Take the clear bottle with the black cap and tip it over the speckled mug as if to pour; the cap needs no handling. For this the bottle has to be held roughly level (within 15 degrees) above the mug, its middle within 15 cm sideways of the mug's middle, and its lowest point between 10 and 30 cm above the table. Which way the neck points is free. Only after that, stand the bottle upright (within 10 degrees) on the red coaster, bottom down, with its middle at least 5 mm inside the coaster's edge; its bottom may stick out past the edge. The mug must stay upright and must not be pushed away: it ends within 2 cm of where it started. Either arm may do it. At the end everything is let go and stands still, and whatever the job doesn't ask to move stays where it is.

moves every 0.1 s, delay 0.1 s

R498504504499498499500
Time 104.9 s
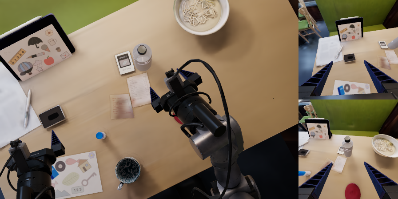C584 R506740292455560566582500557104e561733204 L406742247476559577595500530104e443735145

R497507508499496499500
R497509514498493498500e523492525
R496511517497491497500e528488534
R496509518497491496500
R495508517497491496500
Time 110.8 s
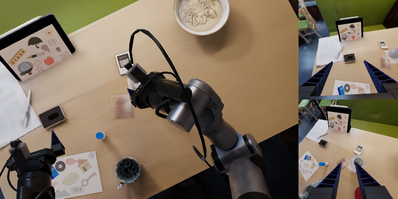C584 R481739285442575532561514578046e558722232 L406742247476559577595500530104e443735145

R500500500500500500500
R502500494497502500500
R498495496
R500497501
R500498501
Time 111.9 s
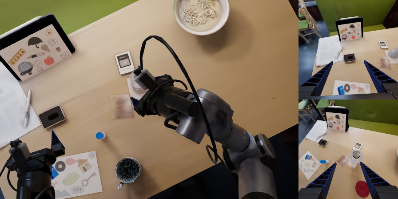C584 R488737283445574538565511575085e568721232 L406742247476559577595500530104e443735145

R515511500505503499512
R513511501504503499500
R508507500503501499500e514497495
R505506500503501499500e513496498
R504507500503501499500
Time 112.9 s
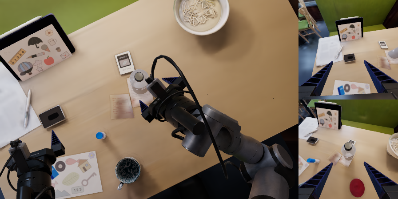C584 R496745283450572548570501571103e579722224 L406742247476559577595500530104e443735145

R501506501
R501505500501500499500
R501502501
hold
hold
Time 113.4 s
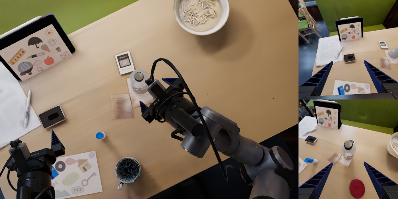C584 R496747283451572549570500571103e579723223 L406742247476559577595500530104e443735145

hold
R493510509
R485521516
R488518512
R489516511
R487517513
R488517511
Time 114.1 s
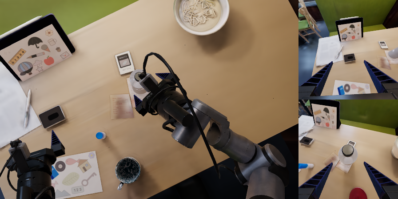C584 R490757290450571549570500571103e575724224 L406742247476559577595500530104e443735145

R491513510
R494509507
R495507506500500500489
R494506505500500500489
R495506505500500500494
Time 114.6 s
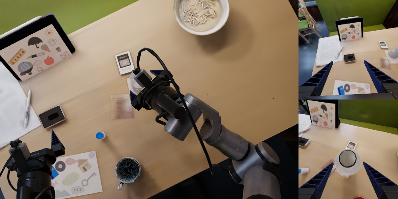C584 R486761294451572549571500571095e571724225 L406742247476559577595500530104e443735145

R496505504
R497504503
R496503503
R497504504
R497503504
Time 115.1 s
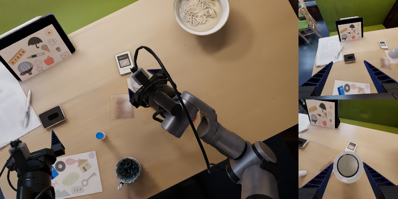C584 R485764295450572549571500571092e569725225 L406742247476559577595500530104e443735145

R498502502501500500460
R499500501501500500460
R500500499500500500467
R500500500500500500479
R500500500500500500479
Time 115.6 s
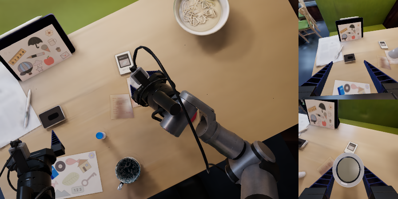C584 R484765296450571550571500571067e569725226 L406742247476559577595500530104e443735145

R500500500500500500479
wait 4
R499486497
R499473494
R495458486
R493451477
R490454467500499502490
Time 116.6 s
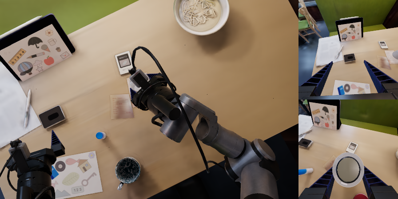C584 R484752289452573549571500570066e567724227 L406742247476559577595500530104e443735145

R489459462499499503490
R490469464495499504490
R491476468492499505490
R493480475492500505490
R492482473490500506490e499493511
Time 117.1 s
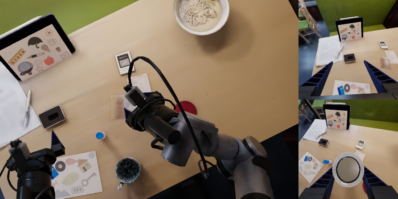C584 R481739272448575541570510570066e562724229 L406742247476559577595500530104e443735145

R493484470488501507490e503492512
R495487477492500505490
R494489475491500505490
R493489469487500507490e503497504
R494491478491499506490e511493508
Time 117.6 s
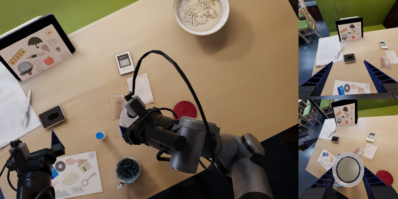C584 R478734256441577524569532565066e561723231 L406742247476559577595500530104e443735145

R496493481491500505490
R494494469486500507490
R493495467484500508490e510502494
R494496469483500507490e516500496
R495499472484500507490
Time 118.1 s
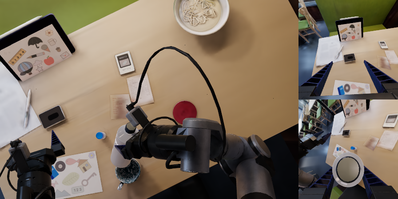C584 R475731241432573505563555554066e565723230 L406742247476559577595500530104e443735145

R494499473484501508490
R495500474483501507490e517504485
R495501475483500507490e519502486
R497504477483500507490
R496503477483500508490
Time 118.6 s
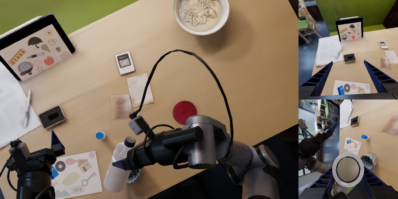C584 R472732227423562484555577534066e571726221 L406742247476559577595500530104e443735145

R496502480483501507490
R496503481482501507490
R496503483483500508490
R497503485484501507490
R497501491489501504490
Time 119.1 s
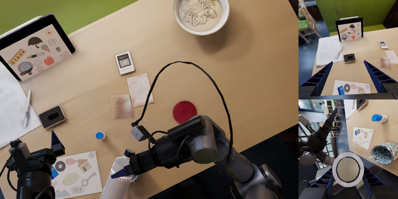C584 R470734216416543467543590508066e574730208 L406742247476559577595500530104e443735145

R498501492491500503490
R497500491490500505490
R498501491490500504490e506499492
R498500494493500503490e507498498
R499501495496500502490
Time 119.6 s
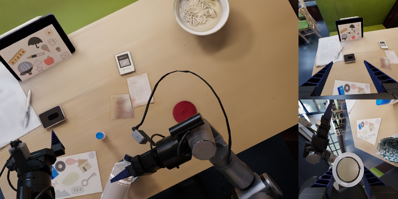C584 R469735212414532461537593493066e575731201 L406742247476559577595500530104e443735145

R499500494497500501490
R498499494497500502490
R498499494497500502490
R498500495
R498498497e505498502
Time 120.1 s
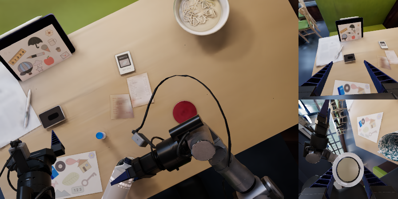C584 R469736209413529460536593489066e576731199 L406742247476559577595500530104e443735145

R499498499e505498503
R500497499
R499497499
R499497500
R499497500
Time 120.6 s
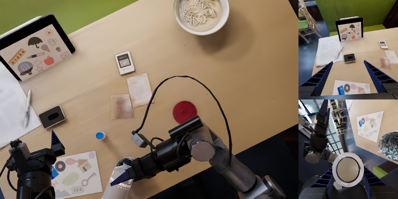C584 R469736209413528460536593488066e577730200 L406742247476559577595500530104e443735145

R499498500
hold
hold
R510499510
R520500520502500500490
R524503528507499499490
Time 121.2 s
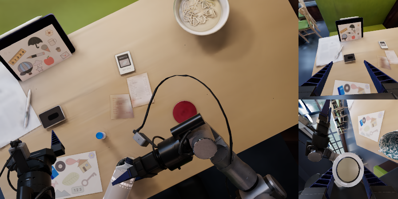C584 R473736212413528459535593489066e579729202 L406742247476559577595500530104e443735145

R524502527510498498490
R524502528511498498490
R515501517506499499490
R515502518507499499490
R521503522512497498490
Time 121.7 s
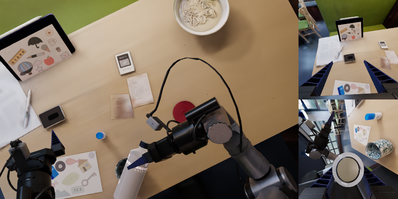C584 R482736222415535461537593503066e584726209 L406742247476559577595500530104e443735145

R522503526513497498490
R522502524512497498490
R524504527514497498490
R519503522512497498490
R519504522512498498490
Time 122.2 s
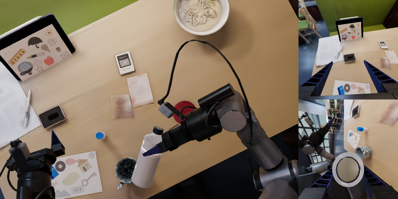C584 R495738235419548466539587529066e590720215 L406742247476559577595500530104e443735145

R523505525515496498490
R517505519511498498490
R516505519512498498490
R522507524516496497490
R525508526518496497490e517485504
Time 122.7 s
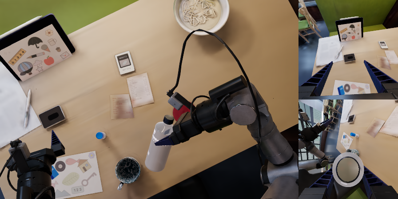C584 R505740246423558474539575553066e594716218 L406742247476559577595500530104e443735145

R523509525518496497490e517486500
R521510522518496496490
R519510521519496497490
R518510519519496497490
R518511518518496497490
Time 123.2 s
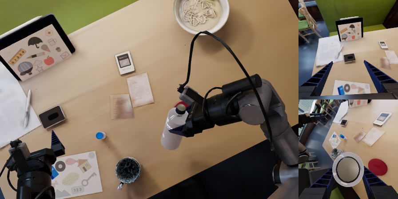C584 R515745257428568490536550579066e600711216 L406742247476559577595500530104e443735145

R516512517518496497490
R515513516518496497490
R513513513518496498490
R512514512518496497490
R510515509518496497490
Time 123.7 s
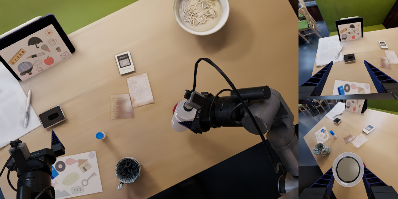C584 R522752265431572508530519593066e603712208 L406742247476559577595500530104e443735145

R508514508518496497490
R507515505512497498490
R504514503506498499490
R504511503
R503509502
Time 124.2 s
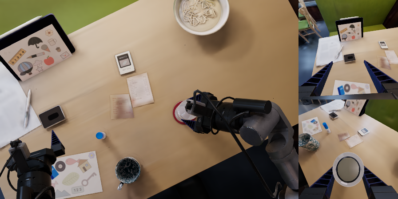C584 R524758267432571518525500597066e603714200 L406742247476559577595500530104e443735145

R502508502
R503508501
R503507502
R502507502
R502507502
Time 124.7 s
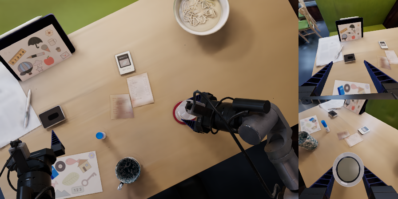C584 R524762268432572518526500597066e602715199 L406742247476559577595500530104e443735145

R502507502
R502505502
R502502501
R502501501
R502501501
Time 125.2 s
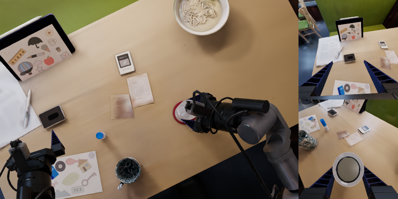C584 R525763268432571518526501597066e602715199 L406742247476559577595500530104e443735145

R501501501
R501501502
hold
hold
R501500501501500500538
R500500500501500500538
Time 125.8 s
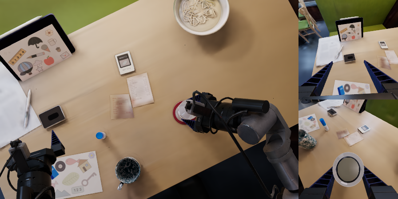C584 R525763268432571518525499597075e602715199 L406742247476559577595500530104e443735145

R501501499500500500528
R501501499500500500508
hold
hold
hold
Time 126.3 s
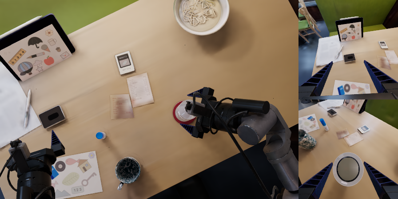C584 R525764268432571518526499597102e603715198 L406742247476559577595500530104e443735145

R507492498
R514485496
R523476495
R529470493
R531469493
R530470492
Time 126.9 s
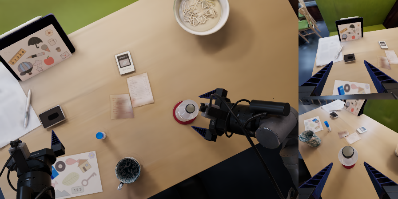C584 R536751265432571518526500597102e608709194 L406742247476559577595500530104e443735145

R518483496
R506496500
hold
hold
hold
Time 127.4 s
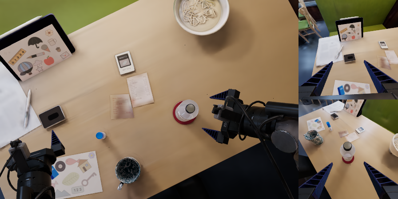C584 R541747264432571519526499597102e611705192 L406742247476559577595500530104e443735145

hold
hold
hold
hold
hold
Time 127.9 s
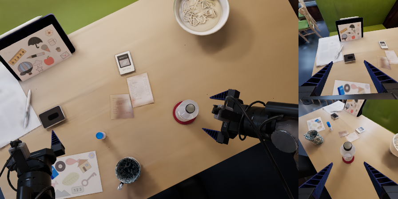C584 R541747264432571519526499597102e611705192 L406742247476559577595500530104e443735145

hold
hold
hold
hold
hold
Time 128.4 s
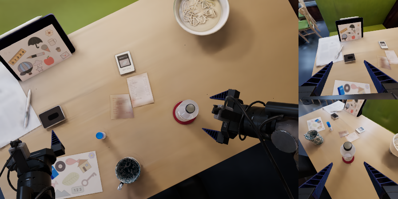C584 R541747264432571519526499597102e611705192 L406742247476559577595500530104e443735145

done
